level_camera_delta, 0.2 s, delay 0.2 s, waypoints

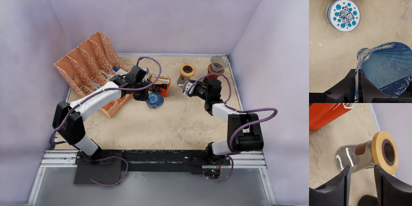R 206 796 578, -65 27 71, 33 -74 58, 33. L -27 781 466, 41 83 38, 91 -38 -17, 5. Camera 955, 1 87 49, 100 -1 0

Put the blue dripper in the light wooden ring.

R484482490470521514501 L536498524500478499495
